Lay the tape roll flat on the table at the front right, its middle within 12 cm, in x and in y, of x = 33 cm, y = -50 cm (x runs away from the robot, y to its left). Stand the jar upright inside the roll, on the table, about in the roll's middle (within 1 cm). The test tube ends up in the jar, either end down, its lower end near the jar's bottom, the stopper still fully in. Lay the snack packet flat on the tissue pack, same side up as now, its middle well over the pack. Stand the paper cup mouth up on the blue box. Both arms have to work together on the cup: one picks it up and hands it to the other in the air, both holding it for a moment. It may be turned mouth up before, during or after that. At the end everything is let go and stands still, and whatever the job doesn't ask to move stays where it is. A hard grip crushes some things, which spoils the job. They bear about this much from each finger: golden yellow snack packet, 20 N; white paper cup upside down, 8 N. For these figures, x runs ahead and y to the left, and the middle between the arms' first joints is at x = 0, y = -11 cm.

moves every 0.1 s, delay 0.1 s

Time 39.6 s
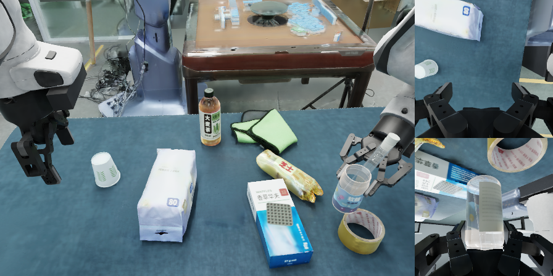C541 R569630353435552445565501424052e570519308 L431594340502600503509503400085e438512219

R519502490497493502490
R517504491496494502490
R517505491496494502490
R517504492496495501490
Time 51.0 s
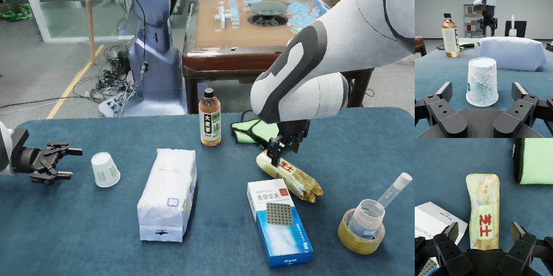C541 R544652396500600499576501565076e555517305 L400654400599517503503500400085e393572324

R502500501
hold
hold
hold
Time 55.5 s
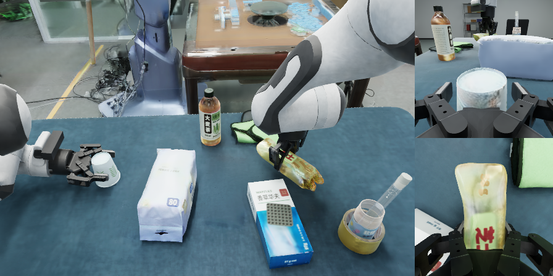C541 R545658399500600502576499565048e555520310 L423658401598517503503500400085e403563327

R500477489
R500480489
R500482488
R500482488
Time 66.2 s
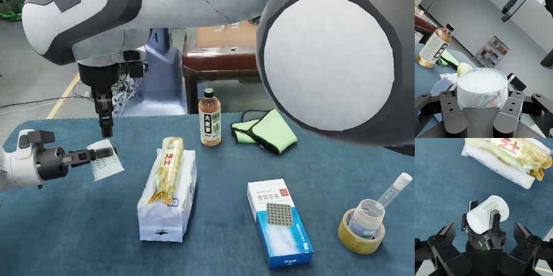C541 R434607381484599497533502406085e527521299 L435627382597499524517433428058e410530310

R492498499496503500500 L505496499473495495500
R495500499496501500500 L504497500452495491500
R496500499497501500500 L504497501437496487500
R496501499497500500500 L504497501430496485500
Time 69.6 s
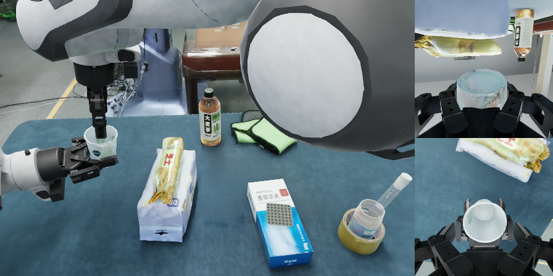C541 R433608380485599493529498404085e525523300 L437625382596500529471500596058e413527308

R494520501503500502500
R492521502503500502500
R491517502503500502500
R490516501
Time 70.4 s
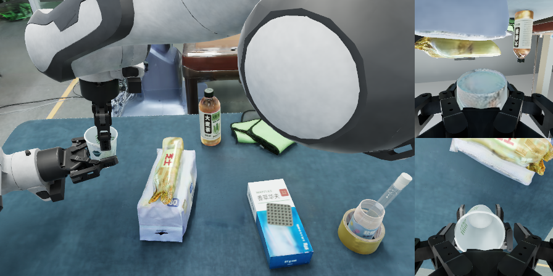C541 R433615379485599494529498404085e524524300 L436626382596501529471500596058e413527308

R489515503
R490512503
R490509503
R490507502
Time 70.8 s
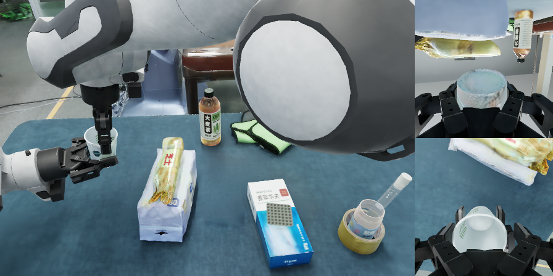C541 R433617379485599494529498404085e524524300 L436626382596501529471500596058e413527308

R490506502
R490506502
R491506503
R492505502
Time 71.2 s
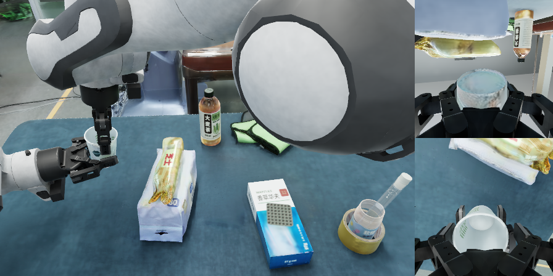C541 R432618379484599494529499404085e523524301 L436626382596500529471500596058e413527308

R495504502
R498502501
hold
hold
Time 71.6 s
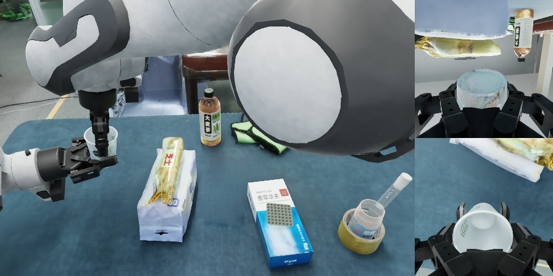C541 R430619380483598495529500404085e523525301 L436626382596500529471500596058e413527308

hold
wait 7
R501498501500500499484
R501498501500500499484
R501499501500500499488
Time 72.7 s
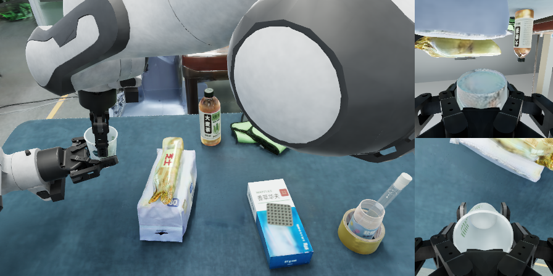C541 R430619380483598495529500404076e523525301 L436626382596500529471500596058e413527308

R501499500
hold
hold
hold
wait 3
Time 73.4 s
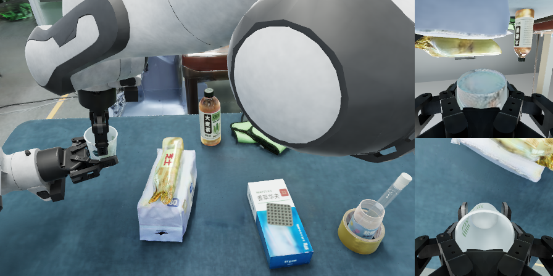C541 R430619380483598496529501404069e523525301 L436626382596500529471500596058e413527308

hold
hold
hold
hold
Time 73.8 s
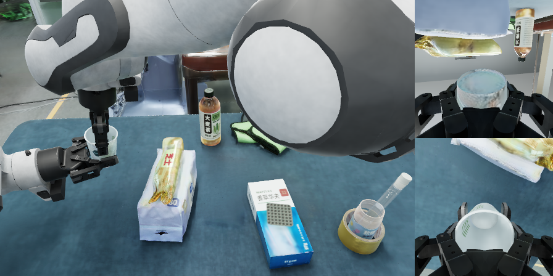C541 R430619380484599496529500404069e523525301 L437626382596500529471500596058e413527308

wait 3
L499501500499500500527
L499501500499500500527
L500500500499500500525
L501500500499500500516
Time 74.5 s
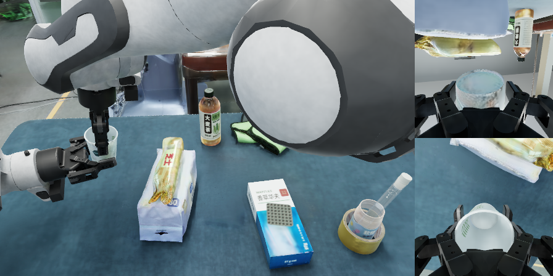C541 R430619380484599495529500404069e523525301 L436626382596500529471500596073e413527308

R500502501 L503500500500501500507
R500502501 L504500500
R500502501 L504500500
R499502501 L503500500
R499502500 L503500500
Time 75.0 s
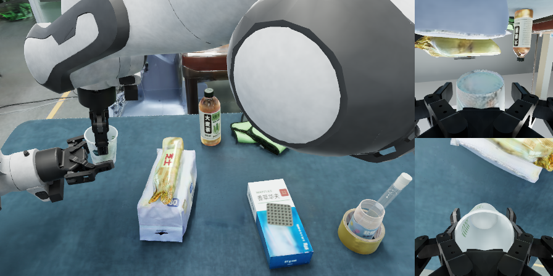C541 R431619380484599495529500404069e523525301 L436626382596500530470500596085e412527308

R499502500 L502500500
hold
hold
R510500503 L489500498
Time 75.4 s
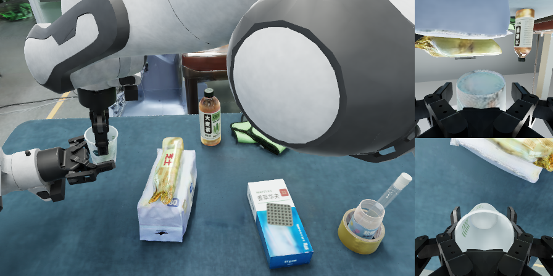C541 R431619380484599495529500404069e523525301 L437626382596500529471500596085e413527308

R521499505 L479500495
R533491503 L465500492
R541483499 L454498491
R545475492501499500500 L449497490
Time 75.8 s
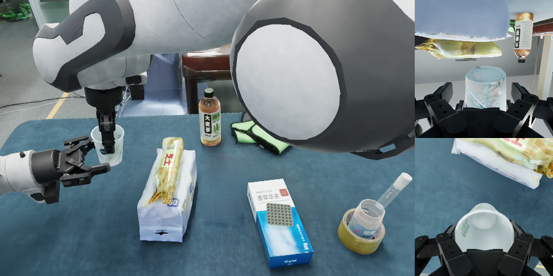C541 R435619382485599495528499404069e524524301 L432626380596502529471500596085e411528308

R547471484 L448497490
R548474478 L458497492
R550478474500498499500 L467497494
R553484472 L481497497
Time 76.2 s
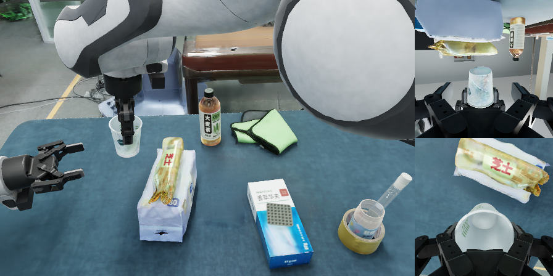C541 R447613382486599496527500404069e531519297 L419626376595502530470500595085e406529307

R554488472500498498500 L490497499
R554491473500498498500 L496497501
R554493474500497498500 L497497500
R554495474501497498500 L497496500
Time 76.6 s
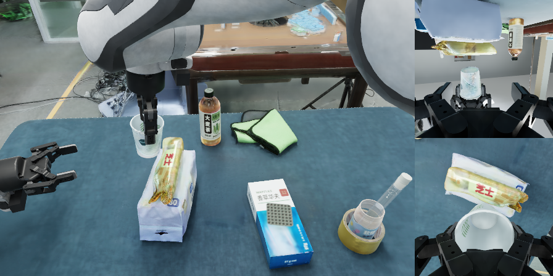C541 R460610378488599496526499404069e538513290 L416626376595502530470500596085e404531307

R554497475501497498500 L497497500
R554499476502497498500 L497498500
R553501477502498499500 L497499500
R552504477503498499500 L497500499
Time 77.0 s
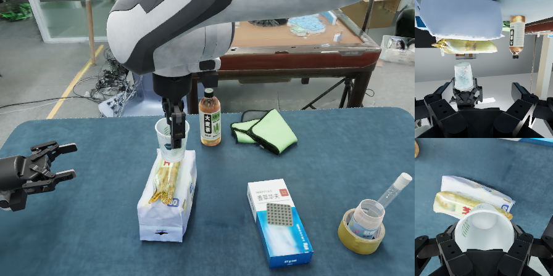C541 R475611374491599495526497404069e544509284 L415626376596500529471500596085e404531308

R551506478503497499500 L498500499
R550508478503497499500
R549510478503497498500
R548511478503497498500
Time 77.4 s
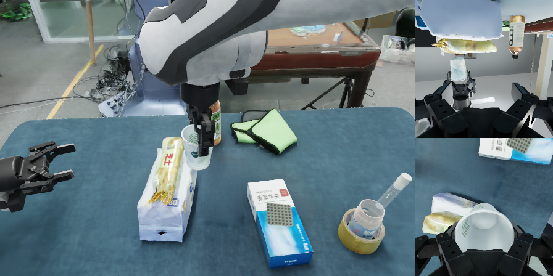C541 R489614370493600495526497404069e550506278 L415626375596500529471500596085e404532308

R548513479503497499500
R547514480503498499500
R547515480503498499500
R546516480503497499500
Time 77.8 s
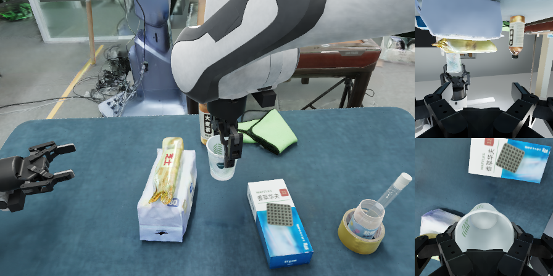C541 R502619366496600495526497404069e554505273 L415626375596500529471500596085e404532308

R545516480503497499500
R544517481503497499500
R544517481503497498500
R543518482503497498500
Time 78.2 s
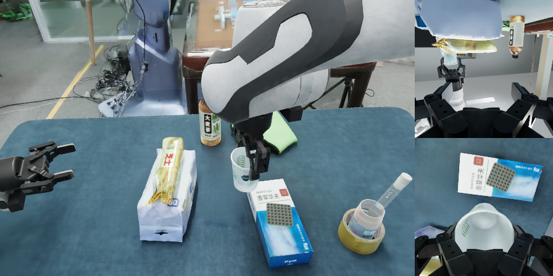C541 R515625363498600496526497404069e557504270 L415626375596500529471500596085e404532308

R542520482503498498500
R539522483503498499500
R534522485503497500500
R526517488503497500500
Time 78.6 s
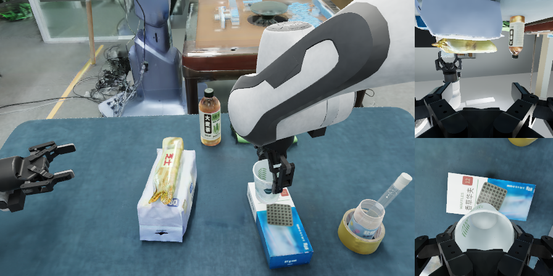C541 R527632359501600497526497403069e559504269 L415626375596500529471500596085e404532308

R517516491503497500500
R510515494503497501500
R506516496502497501500
R505516498501497501500
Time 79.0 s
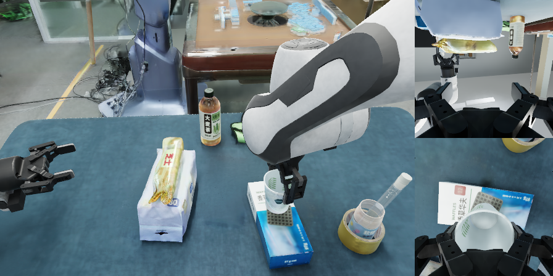C541 R532638357501600498526498404069e560504269 L415626375596500529471500596085e404532308

R504515499
R503512501
R502511501
R502511501
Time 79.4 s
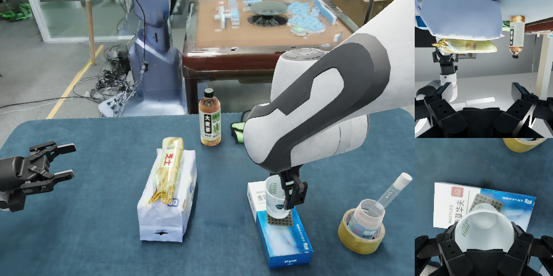C541 R532641357501600498527498404069e559504271 L415626375596500529471500596085e404532308

R502511500
R502510500
R502507500
R501505500
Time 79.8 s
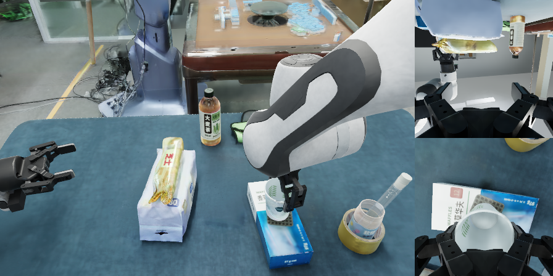C541 R532644357501600498527498404069e558505274 L415626375596500529471500596085e404532308

R501503500
hold
hold
hold
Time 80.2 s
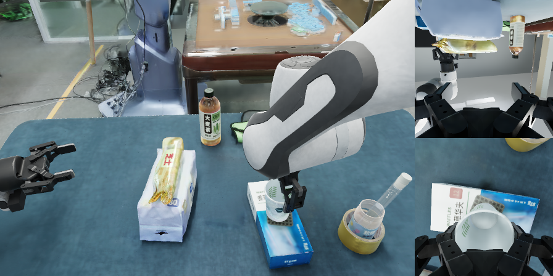C541 R532644357501600498527498404069e558505274 L415626375596500529471500596085e404532308

hold
R501501499
hold
hold
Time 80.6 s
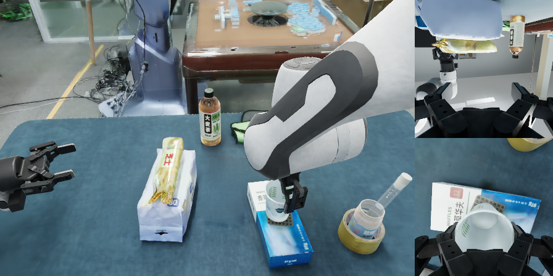C541 R533645357500600498529499404069e558505274 L415626375596500529471500596085e404532308

hold
hold
hold
R500499500501500500516
R500499500501500500516
